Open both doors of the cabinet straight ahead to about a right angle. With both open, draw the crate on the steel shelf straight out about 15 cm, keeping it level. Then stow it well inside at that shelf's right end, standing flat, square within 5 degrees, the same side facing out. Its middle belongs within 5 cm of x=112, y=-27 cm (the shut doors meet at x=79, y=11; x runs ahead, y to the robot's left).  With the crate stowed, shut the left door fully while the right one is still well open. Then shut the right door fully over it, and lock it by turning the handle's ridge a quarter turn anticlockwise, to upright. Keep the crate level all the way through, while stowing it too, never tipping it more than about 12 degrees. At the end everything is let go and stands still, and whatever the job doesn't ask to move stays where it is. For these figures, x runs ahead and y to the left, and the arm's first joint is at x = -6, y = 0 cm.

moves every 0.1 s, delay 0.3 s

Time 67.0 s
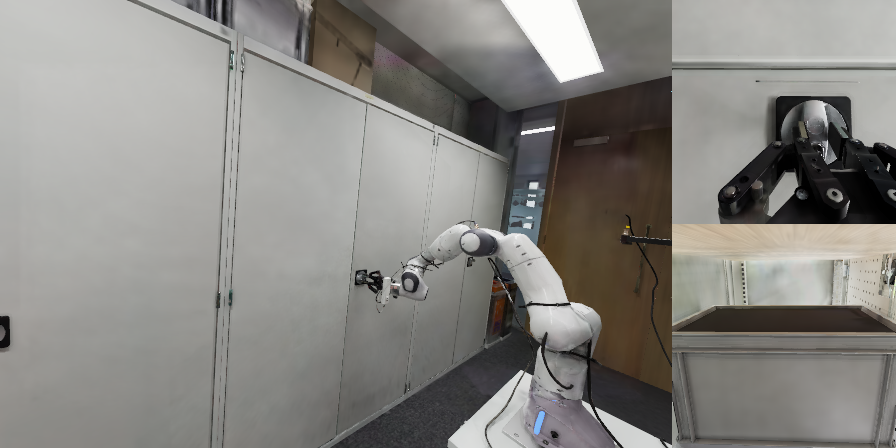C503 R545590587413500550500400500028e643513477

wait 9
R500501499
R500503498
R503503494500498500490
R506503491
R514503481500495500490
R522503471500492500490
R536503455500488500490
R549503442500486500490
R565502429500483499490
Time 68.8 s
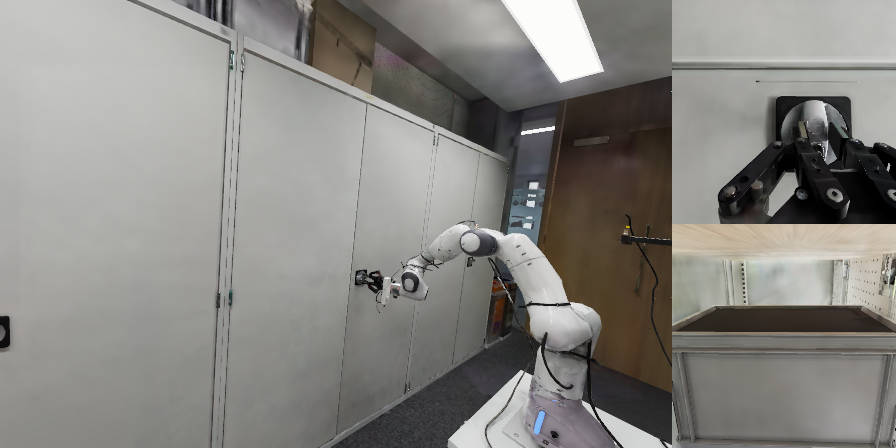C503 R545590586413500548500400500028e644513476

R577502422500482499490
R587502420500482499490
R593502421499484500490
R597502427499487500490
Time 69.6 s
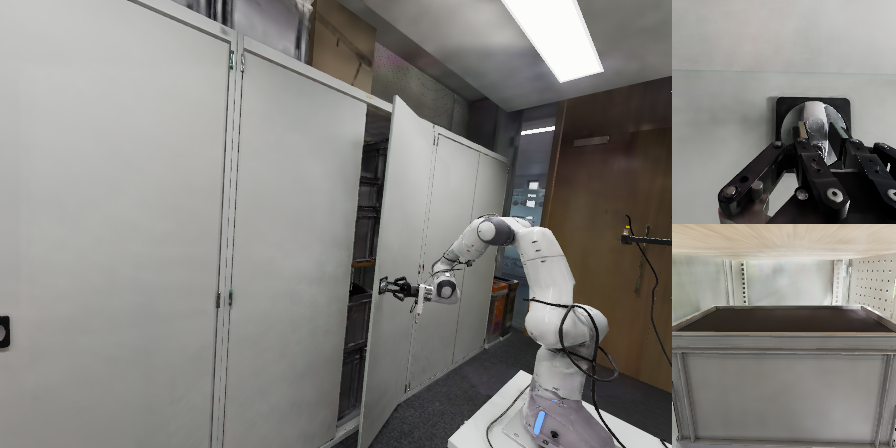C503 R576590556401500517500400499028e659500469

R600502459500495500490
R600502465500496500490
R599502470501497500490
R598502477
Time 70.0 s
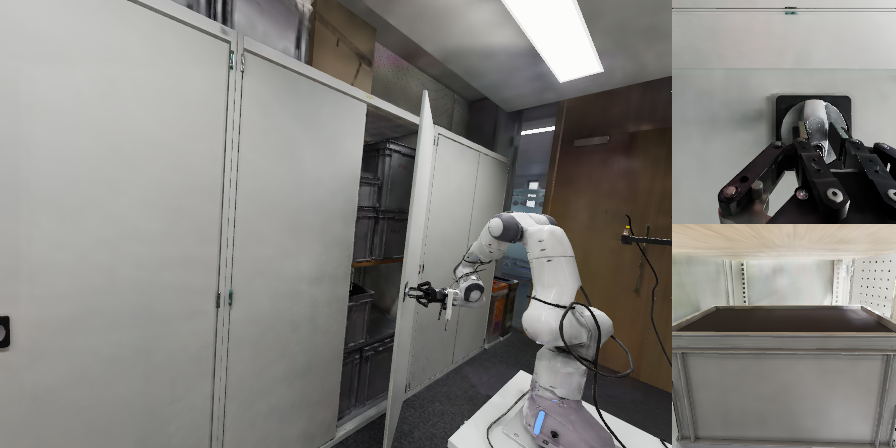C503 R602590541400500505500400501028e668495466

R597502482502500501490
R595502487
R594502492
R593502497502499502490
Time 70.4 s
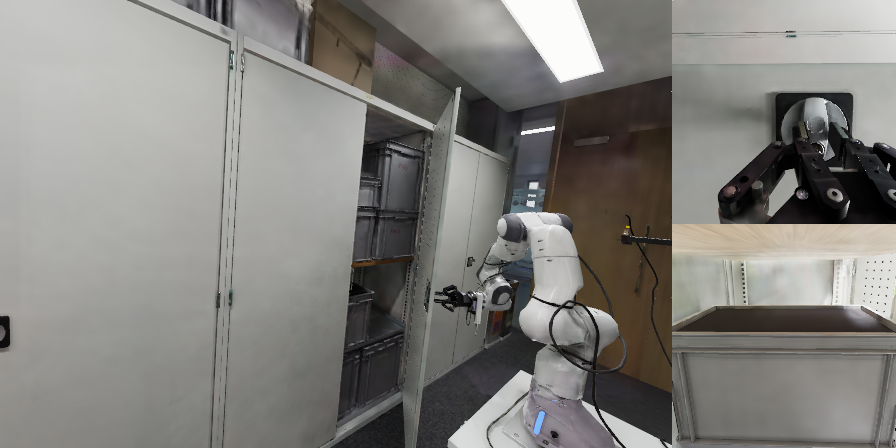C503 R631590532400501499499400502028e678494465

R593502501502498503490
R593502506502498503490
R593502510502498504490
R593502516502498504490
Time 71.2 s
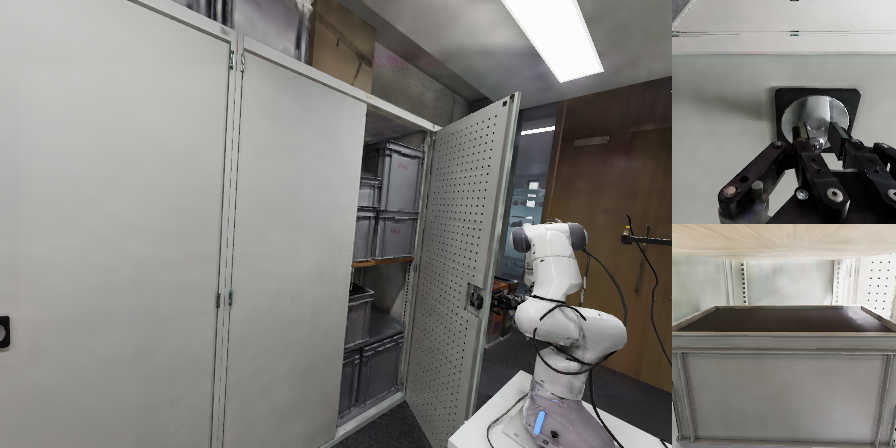C503 R687590533400504502496400501028e698505473

R584502536500501505490
R574502535501501505490
R565502534501501505490
R552502529501500505490
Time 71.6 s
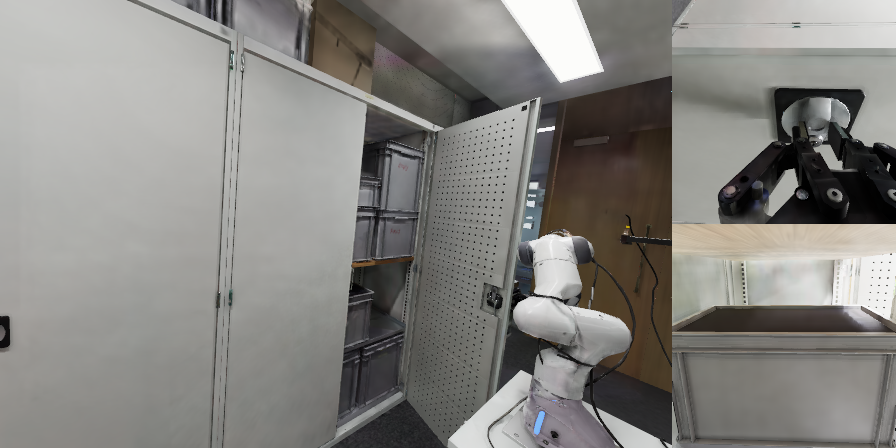C503 R713590542400505506495400501028e712518478

R542503525501499505490
R530503517501498505490
R521503512502498504490
R512503505501498504490
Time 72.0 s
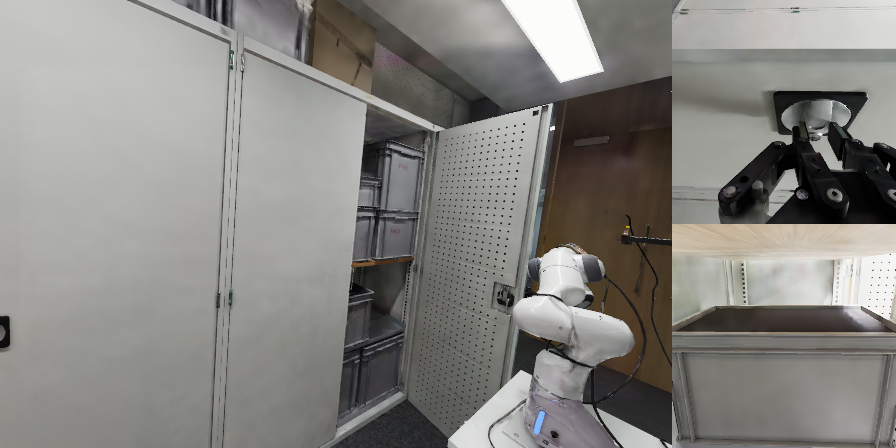C503 R732590552401504511496400501028e724534478

R506503501501498504490
R502503498501498504490
R501503497501498504490
R500503497501499504490
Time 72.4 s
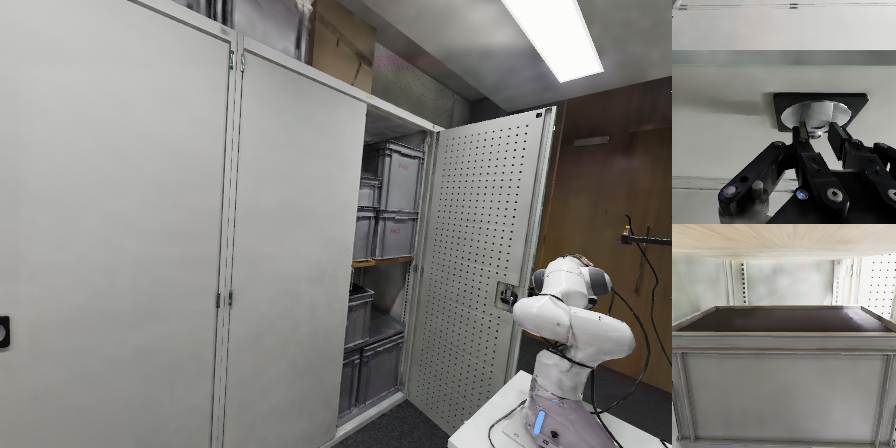C503 R739590557401503511497400501028e730544477

R500503497501499503490
R499503496501499503490
R499503496501499503490
R499503496501499503490
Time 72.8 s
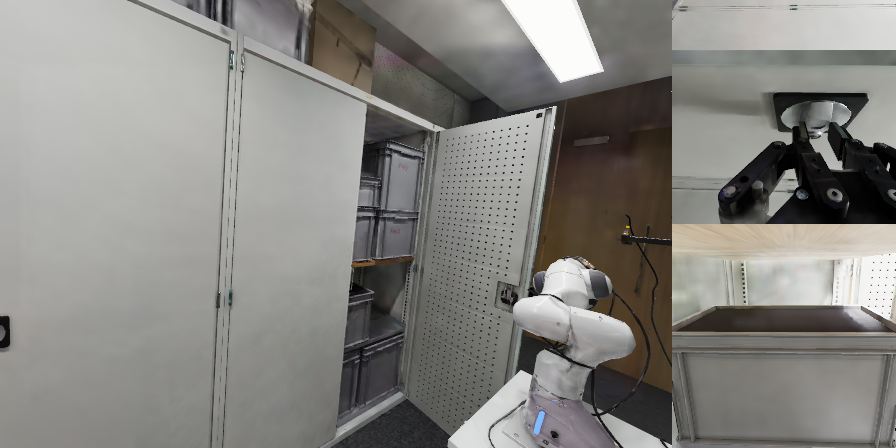C503 R739590557401503510497400501028e731546477

R499503496501499503490
R499503496501499503490
R499503496501499503490
R499503496501499503490
R499503496501499503519
R499503496501499503519
R499503496501499503519
R500500497501499503512
R500495497502499502500
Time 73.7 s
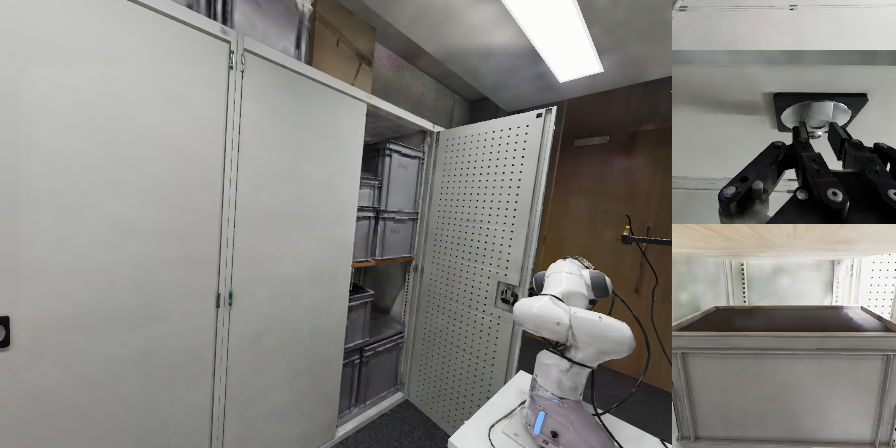C503 R739590557401503510497400501031e731546477

R502493497
R502493497
R502493497
R501495498
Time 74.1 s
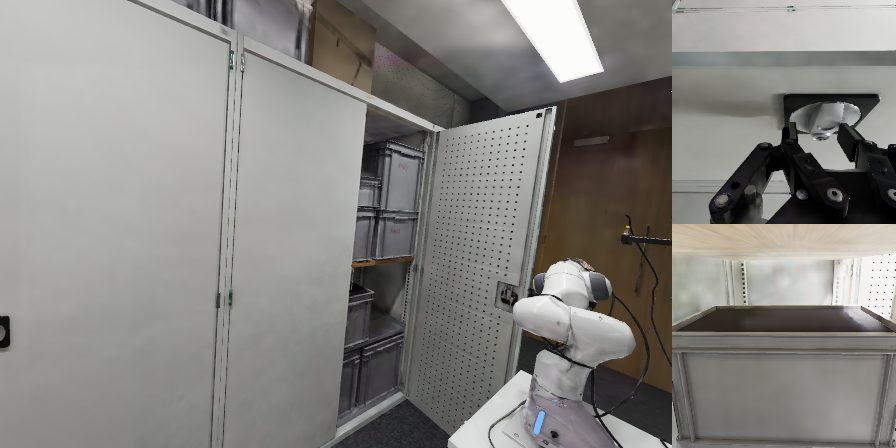C503 R739592557400501510499400502047e731548477

R500496499
R500498500
R499499500
R506499498
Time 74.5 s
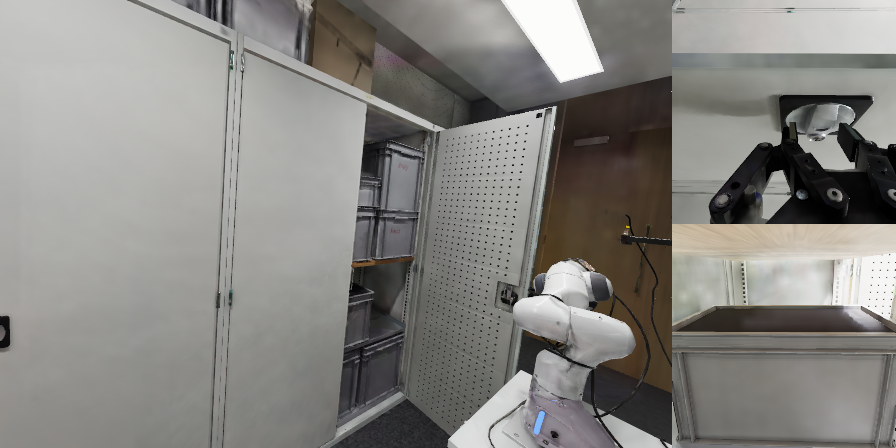C503 R739591556400501509499400501047e732548477

R512499496
R527499490499502501500
R540500485498503501500
R544501475492507502500
R543502467487511502500
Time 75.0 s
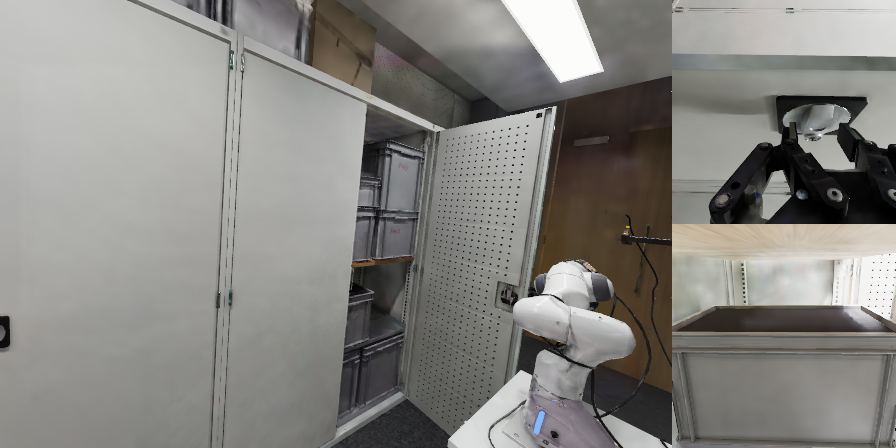C503 R741590556400500509500400500047e733549476

R538502458481515502500
R533500451476518503500
R515496449476518503500
R500493450478517503500
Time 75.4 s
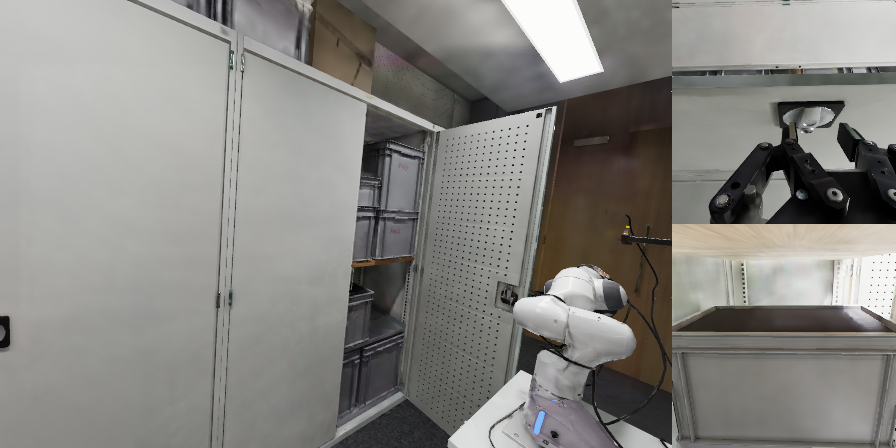C503 R754591548401499517502400505047e738551470

R471494453484513502491
R447496456489509501491
R421500456495505501485
R405501456499502500492
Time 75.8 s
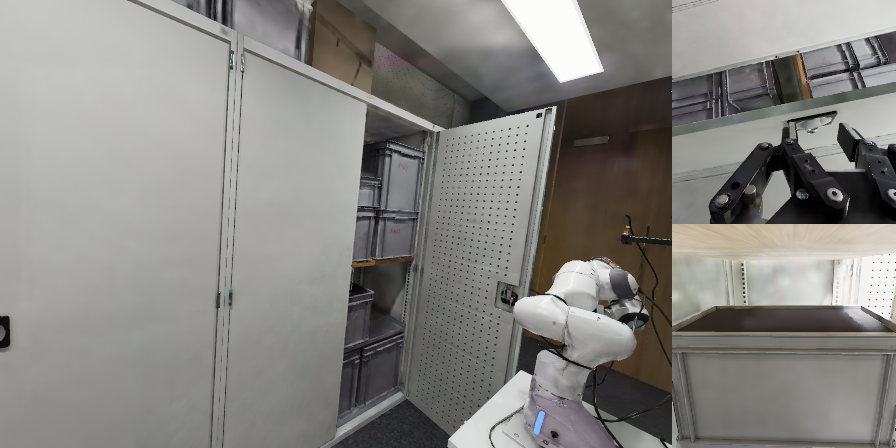C503 R762592532405500530508403523045e738540466

R397502453501501500487
R395501450502501500493
R395500448503501499487
R395499446503501499492
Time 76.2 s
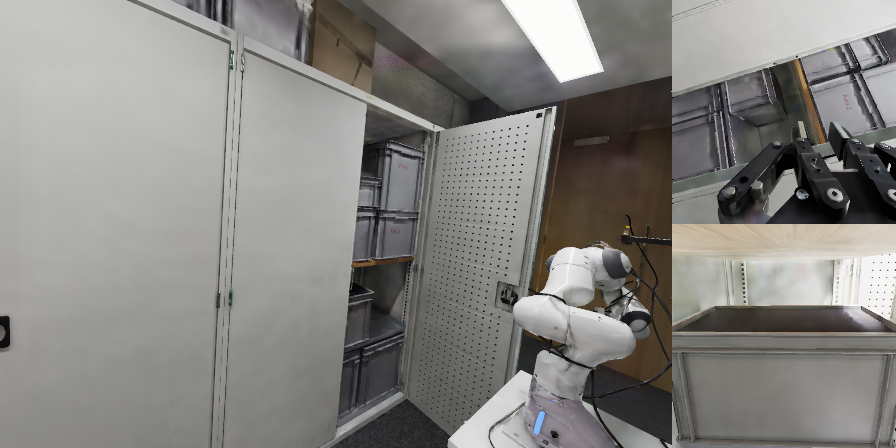C503 R746592521405498531511404527028e729523466

R394500451503499498488
R392501455504498497494
R390503465504495495491
R388505472505494494500
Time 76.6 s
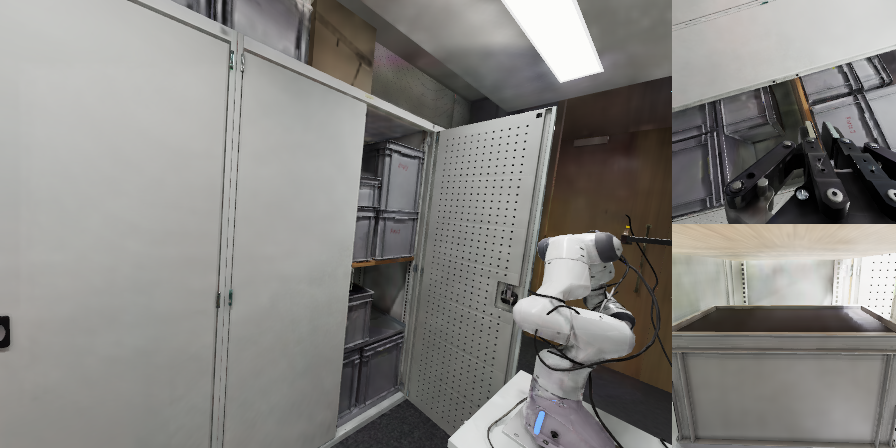C503 R720593509404493529514404524013e718509464

R388507484505491493494
R389508492506490493500
R393510505506490492500
R397512513506490491500
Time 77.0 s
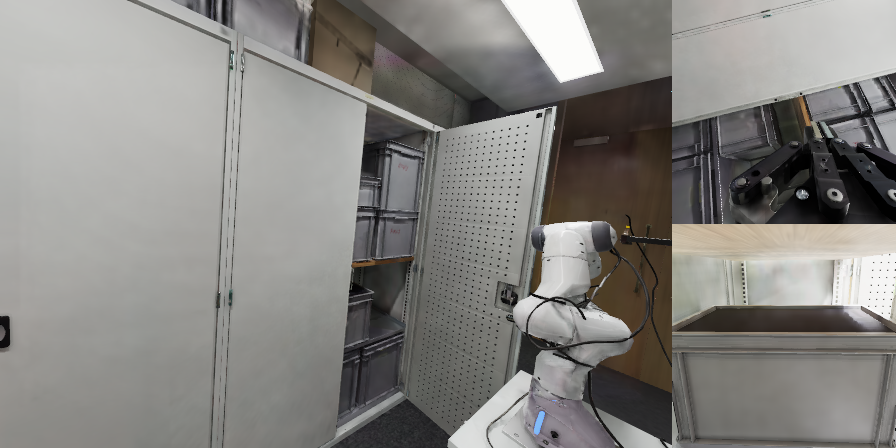C503 R691595502403492524513403520003e706499461

R402514520506489490500
R406515524506489490500
R410515529506489490499
R413515532506490490499
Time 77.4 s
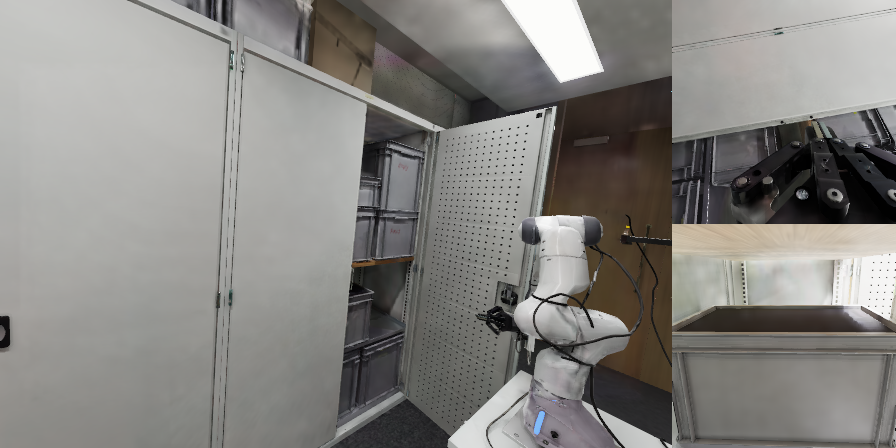C503 R660598506401494512508401515001e695495462

R417513538505492491499
R420513542504493492499
R422514547503495493499
R424515551502496494499
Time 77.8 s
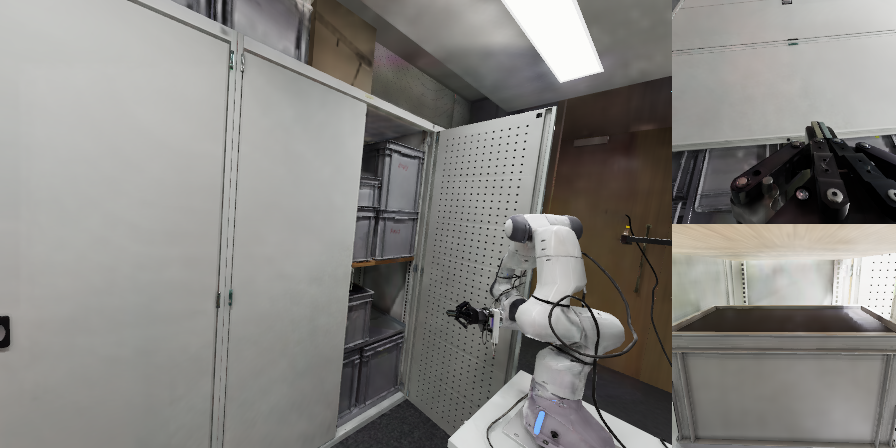C503 R632601517400500501500400508001e683495465

R426514555501498495499
R427513559500500495499
R429511563500502496499
R431510565499504497499
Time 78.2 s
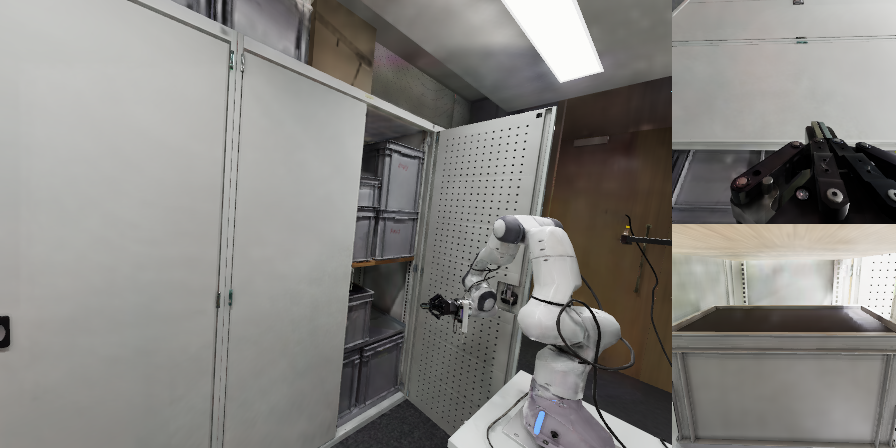C503 R608601532400503496497400502001e674498470

R432508568499506498499
R434507570499507499499
R434506572499508499499
R434505574499508499499
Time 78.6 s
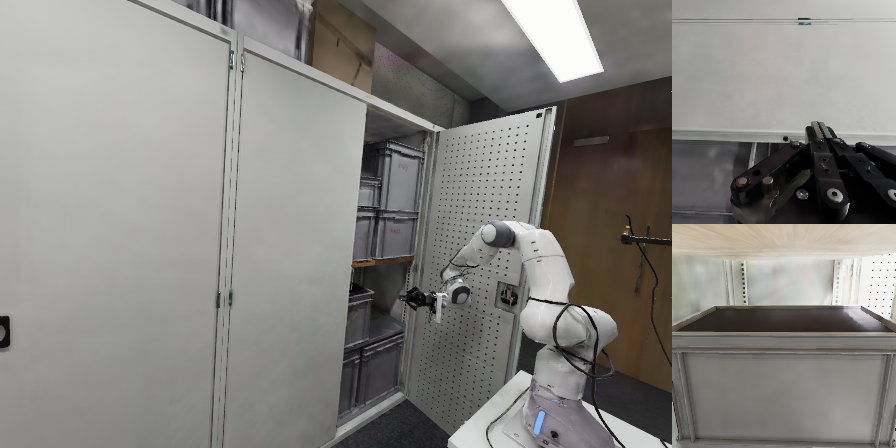C503 R586600550400503498497400500001e667505477

R434505575498508499499
R433505576498509499499
R434507570498508499499
R436508564499508499499
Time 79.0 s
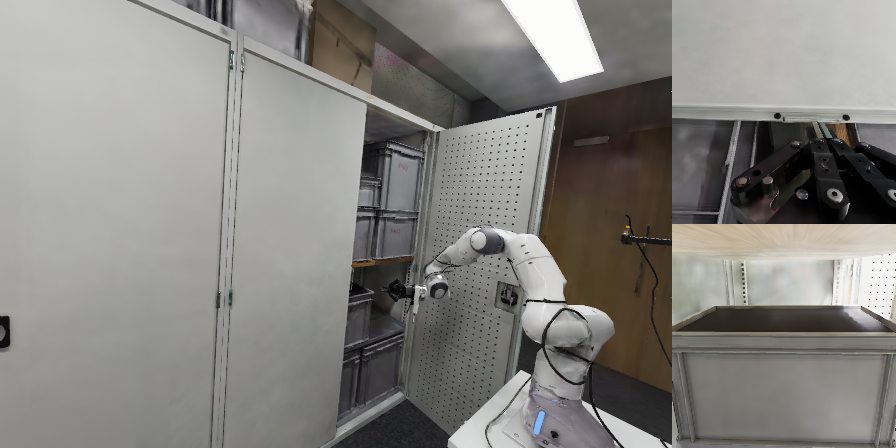C503 R567597570400501506499400499001e660514484

R441511549499506499499
R446512537499505499499
R449513524498504498499
R451513517498503498499
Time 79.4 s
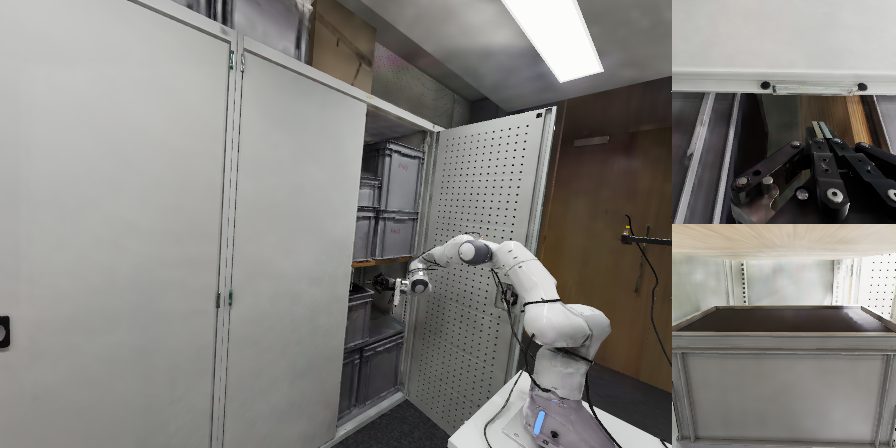C503 R549594589401499513501400499001e651527490

R451512511498502497499
R451512508499502497499
R458512506499502497499
R464513505499502497499
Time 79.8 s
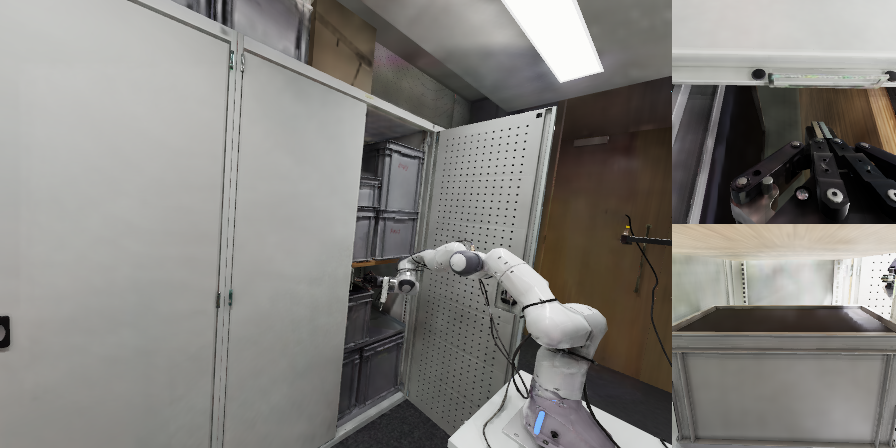C503 R534594595401497515503400499001e644539492

R477513505499502497499
R487512505498502496499
R494512505498502496499
R497511503499502496499
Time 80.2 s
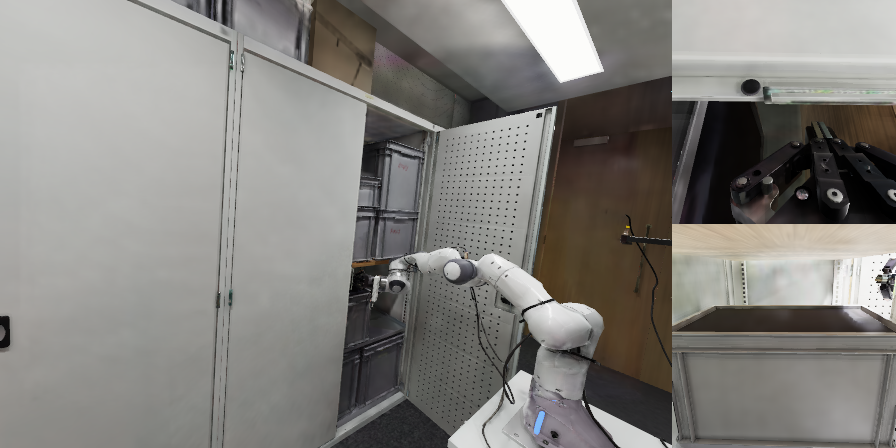C503 R523594596401497515503400499001e638547491

R497511501499502496499
R497512500499502495499
R496510499499501496499
R496507498499500497499
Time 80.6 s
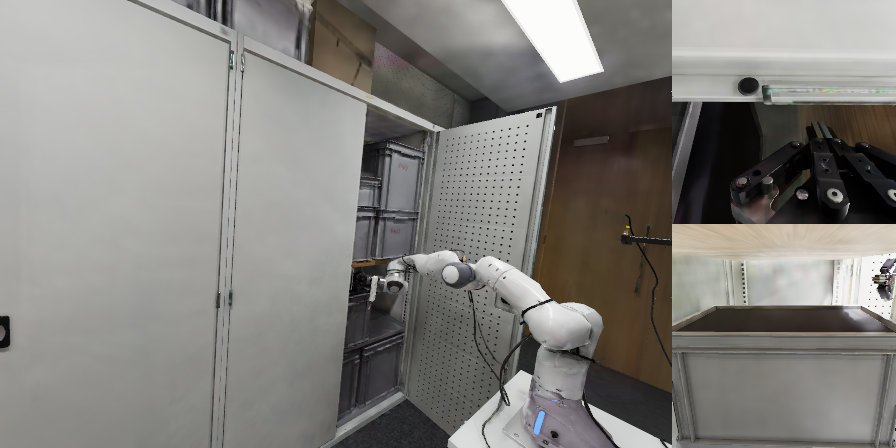C503 R521595597401496515504400499001e637550491

R498505498
R500503499
R502502500
R502500501
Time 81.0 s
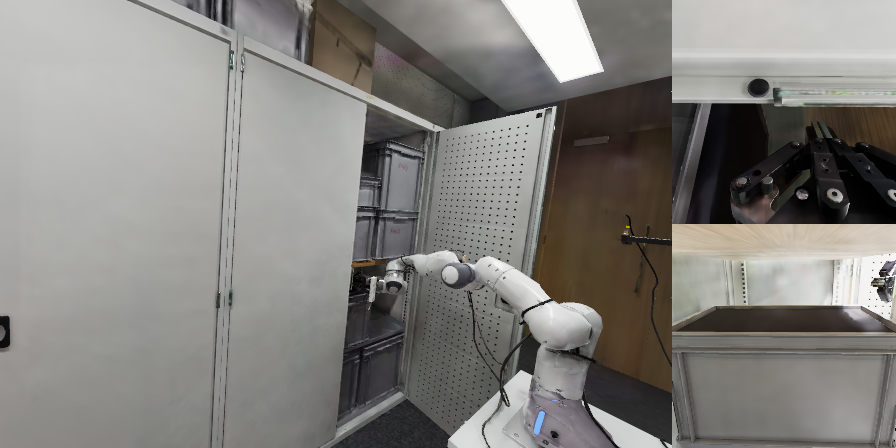C503 R520597597401499517501400500001e636551491

hold
hold
hold
hold
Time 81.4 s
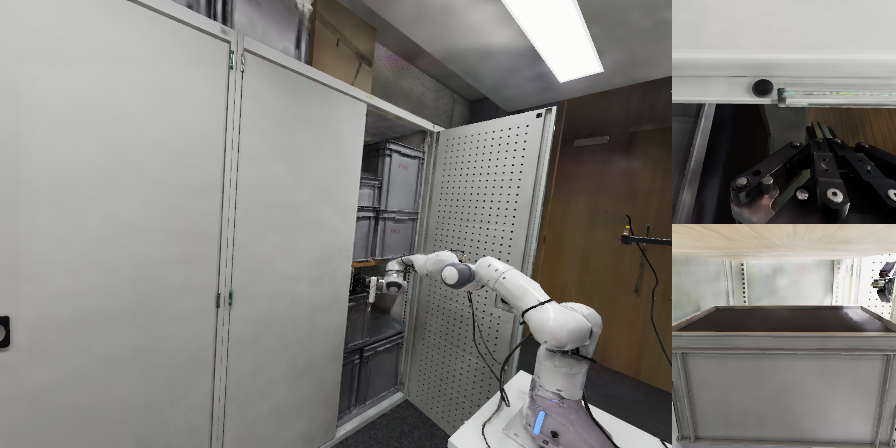C503 R521598597401500517500400500001e636551491

R499500494
R498500489
R498500485
R498500481
R502498481
R505495482
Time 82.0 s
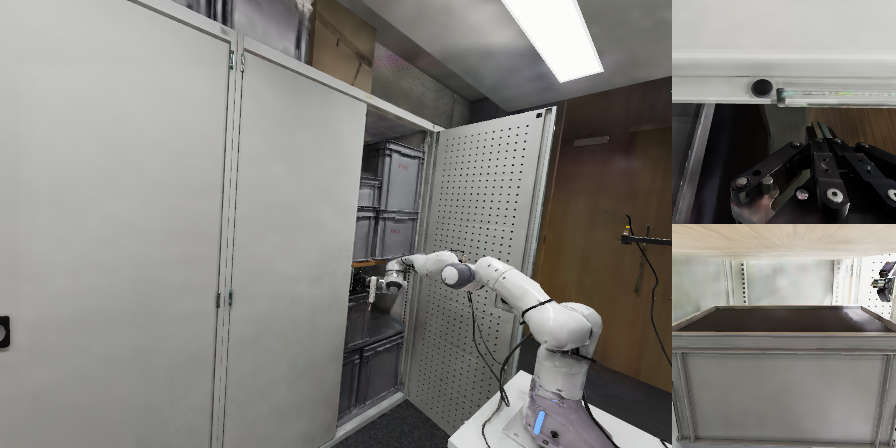C503 R520598597401501516499400500001e636551491

R509493483
R511492484
R513492484
R514491483
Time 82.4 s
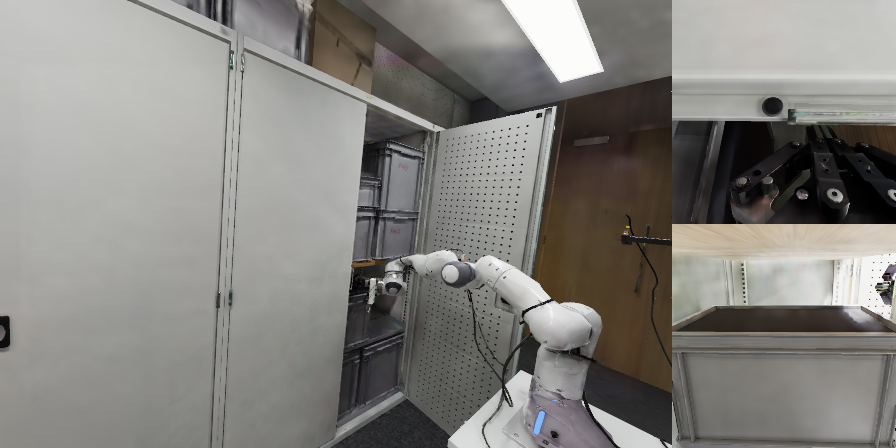C503 R519600593401502515499400501001e636549490

R514491481
R515491478
R518490472501499502499
R522490467501498502499
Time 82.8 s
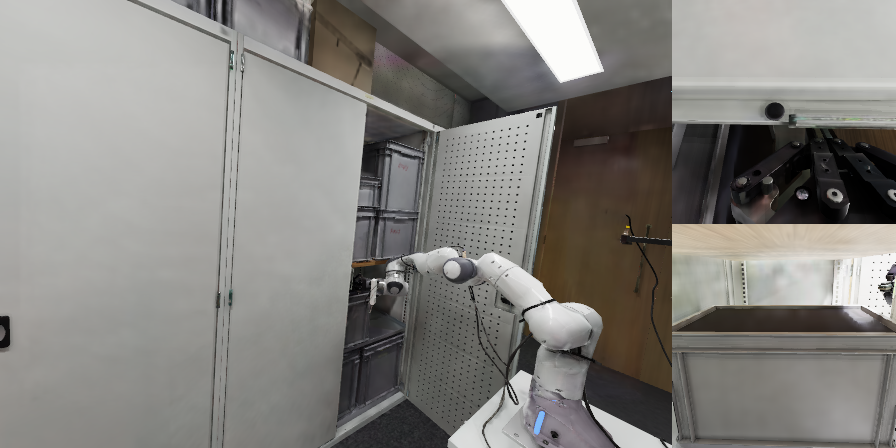C503 R521600592401502516498400501001e637545490

R528489457501498502499
R533489446501497502499
R538489430500495501499
R542489417500494500499
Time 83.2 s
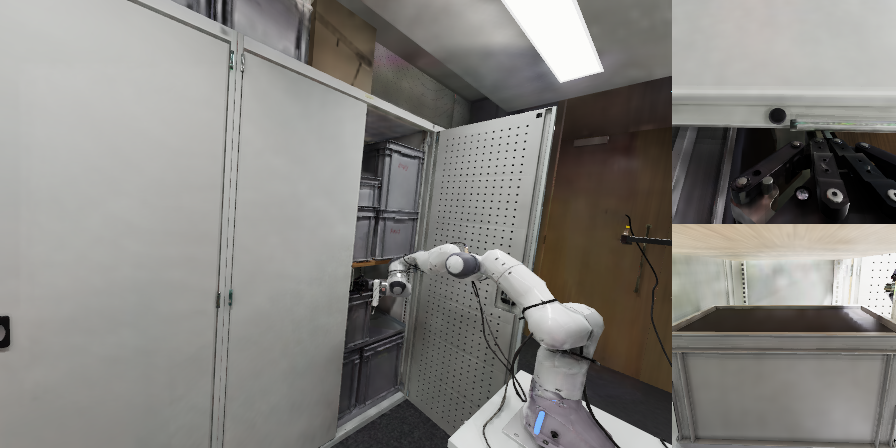C503 R524600588401503516497400501001e639539489

R544489406500493499499
R544489398500492498499
R541489392500492498499
R538489389500491497499
